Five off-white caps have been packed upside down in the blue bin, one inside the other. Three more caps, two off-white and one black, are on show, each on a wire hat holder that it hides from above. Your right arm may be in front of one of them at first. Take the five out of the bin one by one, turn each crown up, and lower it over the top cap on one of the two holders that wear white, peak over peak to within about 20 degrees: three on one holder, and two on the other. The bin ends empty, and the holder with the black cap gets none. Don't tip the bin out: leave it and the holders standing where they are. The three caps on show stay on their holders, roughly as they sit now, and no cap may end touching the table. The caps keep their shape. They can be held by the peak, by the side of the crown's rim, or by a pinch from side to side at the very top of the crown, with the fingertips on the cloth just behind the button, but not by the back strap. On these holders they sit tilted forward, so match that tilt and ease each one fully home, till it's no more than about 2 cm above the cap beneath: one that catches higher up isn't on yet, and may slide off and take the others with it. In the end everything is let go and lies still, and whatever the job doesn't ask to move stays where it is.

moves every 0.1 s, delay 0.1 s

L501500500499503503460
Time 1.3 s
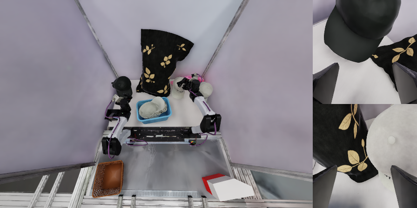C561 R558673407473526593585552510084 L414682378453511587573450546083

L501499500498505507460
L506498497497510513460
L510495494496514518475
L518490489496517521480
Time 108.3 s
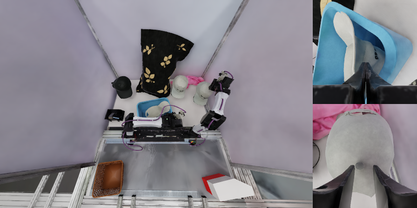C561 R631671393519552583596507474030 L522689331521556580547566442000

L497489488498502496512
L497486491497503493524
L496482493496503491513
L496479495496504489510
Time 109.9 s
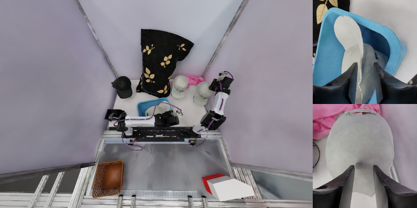C561 R631671393519552583596507474030 L521684331534556575549557434025

L499492499498501497500
L500497500
hold
hold
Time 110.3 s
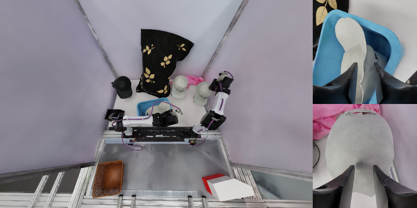C561 R631671393519552583596507474030 L521682330537556574550554433025

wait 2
L500502503501499501500
L499506505501498502500
L499509508500497503500
L500513510500497504500
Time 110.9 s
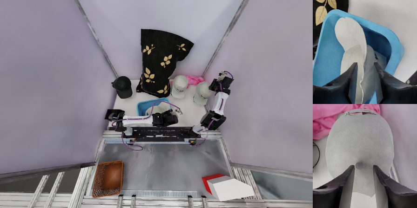C561 R631671393519552583596507474030 L521682331537557574551554433025

L500517511500496506500
L502519510500497506500
L503519507500498506500
L502516506500498505500
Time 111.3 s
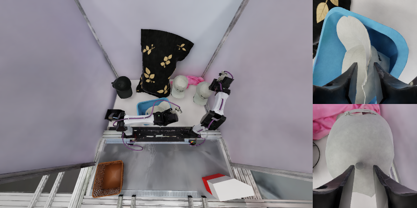C561 R631671393519552583596507474030 L520684334533558575552555434025

L502514506500498505500
L502515506500498505500
L503516506500498505500
L503514506500498505500
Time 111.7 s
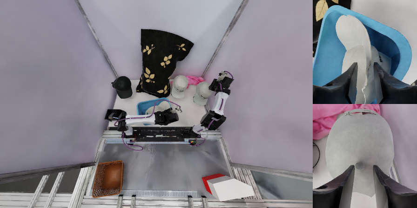C561 R631671393519552583596507474030 L520686335531559575551556435025

L502512505500498504493
L502510504500499503493
L503508502500499503488
L503507501500499502493
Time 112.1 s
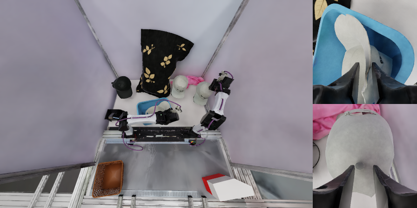C561 R631671393519552583596507474030 L520688337529559575551557436018

L503507501500500502495
L503507501
L502506501
L502504501
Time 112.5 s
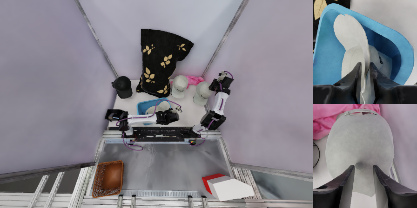C561 R631671392519552583596507474030 L520689337528560575550557436013

L501501501501499501488
L501499500501500500488
L500498500501500500494
L499498500
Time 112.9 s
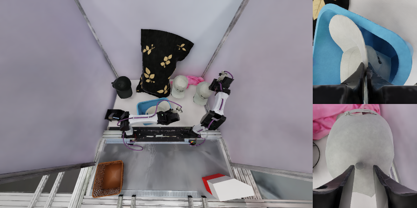C561 R631671392519552583596507474030 L521690337527560575550558435003

L499498500
L499498500
L499498500
L499498500
L499498500
L499498501
L499498501
L499498501
L499498501
L499498501
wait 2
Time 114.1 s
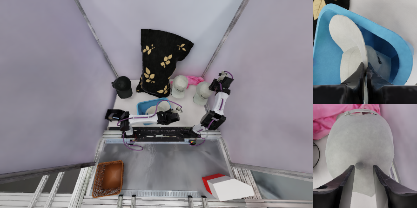C561 R631671392519552583596507474030 L521690337527560575550558436003

hold
hold
R498489494500500500520 L496488499
R496479487500500500520 L492477498501499500498
R492473483499501504515 L488463496
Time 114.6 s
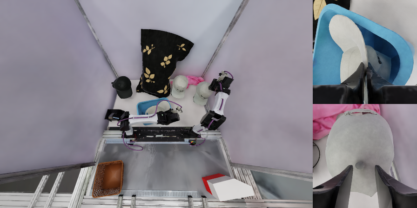C561 R631671392519553583596507473042 L520690337527560576549559436003

R489468481499501507500 L483452496
R485471482499501510500 L480450495
R480483483497501516500 L475452492501501497498
R476493484495501520500 L472455489502503495498
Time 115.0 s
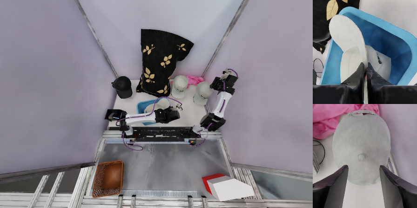C561 R629661387519553583595511471049 L518677337527558577551559437003

R475497486495501521500 L473459487503504494498
R472498485494501524500 L474458487504506490498
R469500485494501527500 L476459488506507488498
R473501488495501523500 L483472491505507490498
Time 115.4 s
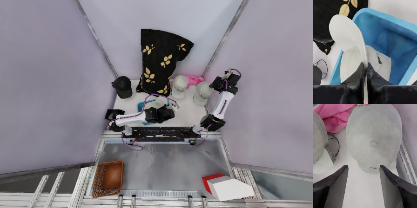C561 R623658382512558581592525468049 L511663334535552578555556438003

R470503488494501525500 L488473493506508488498
R465503486493502527500 L494473495507509486498
R460499483494502530500 L498472497508510483498
R456498482494502532500 L500467498509511480498
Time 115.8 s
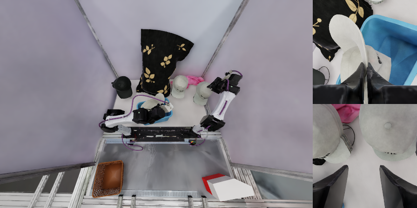C561 R615658378502563578584542464049 L504653333546542578558553438003

R452497480494502533500 L504465500509512477498
R450495478494503533500 L509466501509514477498
R448496478494503533500 L514470503509515477498
R447499478493503534500 L517471505509516477498
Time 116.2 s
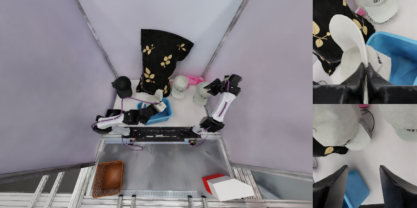C561 R604657372489565576569560459049 L500644334558524578563547438003

R447502480492502535500 L519473506510517476498
R446502482492502535500 L520472505510518475498
R446502483492502535500 L520472504511519474498
R447500483493502535500 L520471503512519473498
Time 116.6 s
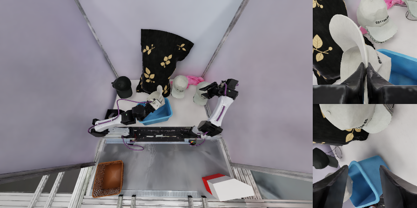C561 R590657366475563574548574453049 L500639339566506575567540437003

R448498485493502535500 L520473502513520473498
R450496487494502535500 L519474501513521473498
R452496491494502534500 L517475500514521472498
R454496493494502534500 L515475498515522471498
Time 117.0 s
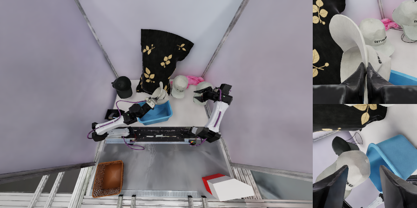C561 R575657359461558571523581446049 L501638344571487569569533435003

R456495495495502533500 L512477495515522470498
R458494497495503533500 L509478492515523470498
R461494500495503532500 L506481490515523470498
R466493503495503530500 L506486489515522473498
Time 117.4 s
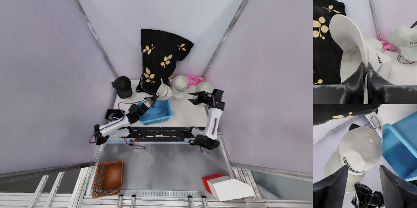C561 R561658355448549570498582442049 L501637349572465560569525432003

R474493507496502526500 L505488486513520478498
R481495511496502520500 L502486483512518481498
R485496513497501514500 L500484481511516484498
R487498513498500510500 L499488482509513487498
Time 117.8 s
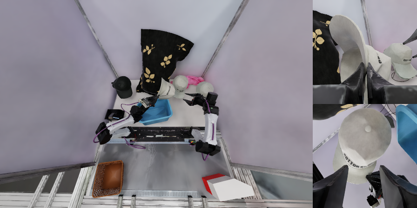C561 R553657355441539571479577440049 L502638350570448549566518427003

R489501513498501507500 L501494485507512491498
R491503512498501505500 L502500487506511493498
R491503511498501504500 L502503490505510495498
R492504511498501504500 L503506491504510496498
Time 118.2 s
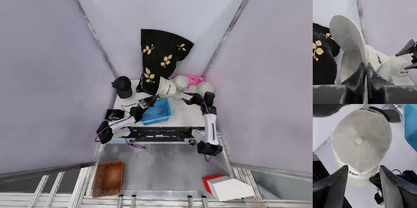C561 R549656357439535570475576440049 L500635348566439543564516425003

R493505510498501503500 L503505491504509497498
R496505509498501503500 L504504490504509498498
R498504507 L505504490503508499498
R498504506 L506505491502507500498
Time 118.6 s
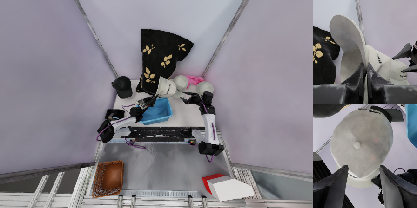C561 R548656358438534571472575440049 L499635348564435540563516424003

R498504505 L507507492501507501498
R498505504 L507508493501507501498
R498505504 L507508494501506502498
R499505504 L505505496501505501498
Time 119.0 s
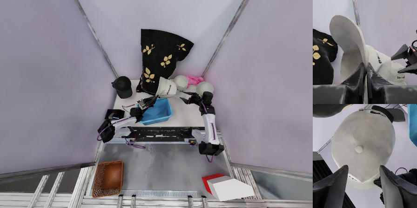C561 R547656359438533571471575440049 L500636347565434538561516422003

R499504503 L502501497
R500502501 L500499499
hold
hold
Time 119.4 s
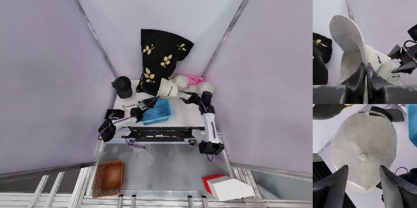C561 R547657360438534571471574439049 L501636345567434534557517420003

L500501502
L500501502
hold
hold
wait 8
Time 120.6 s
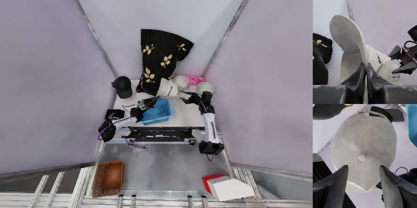C561 R547657360438534571471574439049 L501636345567434534557517420003

hold
hold
hold
hold
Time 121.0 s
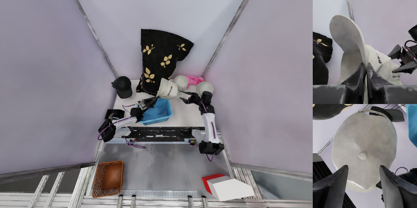C561 R547657360438534571471574439049 L501636346567434535558517420003

hold
R494501503498497500500
R489502506497495500500
R488502506497495500500
R489500507497495500500
R491496507499496500500
R492494507499496500500
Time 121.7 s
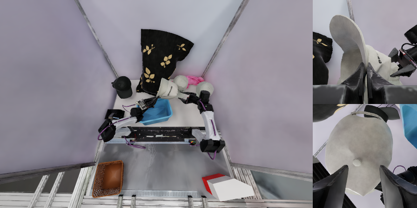C561 R544660361435538566474570434049 L501636346567434535558517420003

R492495507499496500500
R492495507499496500500
R491495506499496500500
R492495505500496500500
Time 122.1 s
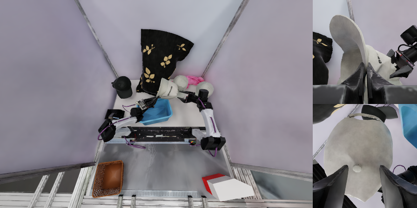C561 R543661363433540563475568431049 L501637346567434535558517420003

R494494503
R496492502
R496491501
R496491501
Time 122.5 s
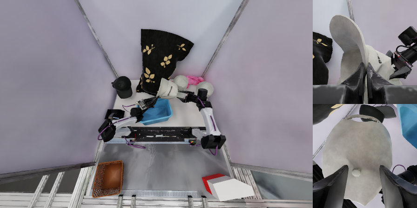C561 R542662364432540562476567430049 L501637346567434535558517420003

R497493501
R499496501
R499499500500500500460
R499500500500500499460
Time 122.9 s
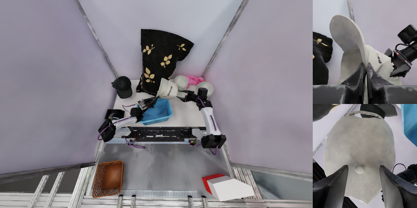C561 R541660364432539561477568430044 L501636346567434535558517420003

R500500500500500499462
R500500500500500499483
R500500500501500499483
R500500500501500499483
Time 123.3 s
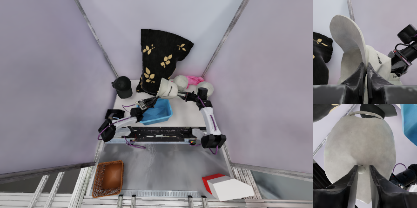C561 R541660364432540561477567430018 L501636346567434535558517420003

hold
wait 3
L500500500500500500534
L500500500500500500534
R500499500501500500484 L500500500500500500529
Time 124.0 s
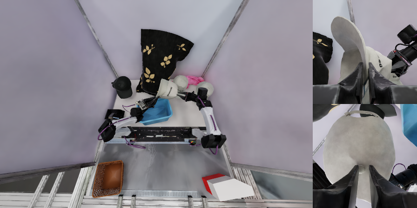C561 R541660364431540561478568430017 L501636346567434534558517420021

R502499501499501501484
R502499501499502502485
R502499501
R502499501
R506495503500501500490 L494508497499499501500
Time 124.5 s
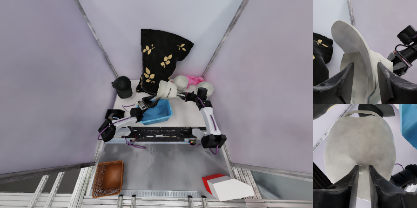C561 R540660364431540561479569431016 L501636346567434534558517420036

R509492504501501498490 L488514493498499502500
R516485505504499490490 L482519491498498502500
R521481506507498483490 L479519489499498502500
R526482505508496478490 L482513493
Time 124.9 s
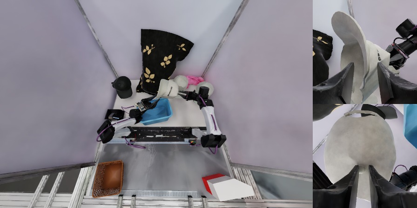C561 R543656366434541563480572433016 L498639344567435535558517420036

R529488502507495475490 L487511495499498501500
R533495499506495473490 L492507497
R534498498505495472490 L495507497
R536500496504495472490 L497507499
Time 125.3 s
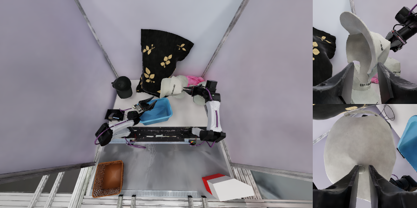C561 R553647369443546568498582442016 L493641342566434536559517421036

R536499495504495472490 L498507500
R538500494503495472490 L499508501
R538500494503495472490 L499509501
R539501494503495472490 L499508501
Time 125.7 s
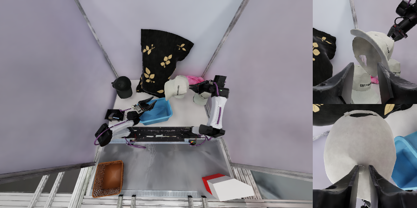C561 R566643370456554572521584450016 L493640341566434536559517421036

R539501494502494472490 L499508501
R540502494502494472490 L499506501
R540502495502494472490 L500504501
R540504494502494472490 L500503501
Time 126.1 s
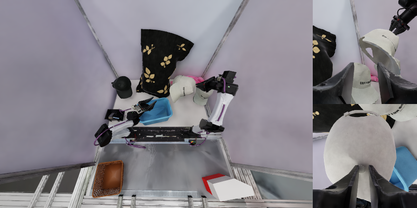C561 R579639370469558575544579457016 L493642341567435537560517421036

R539504494502494472490
R539504495502494472490
R539504496502494472490
R539505498502494472490
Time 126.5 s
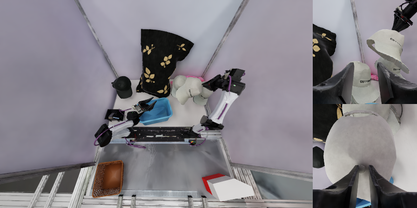C561 R591638370483560578564567463016 L493642342567436537560517421036

R540505499502494472490
R539505499503494472490
R539504501503494472490
R539504503505493471490
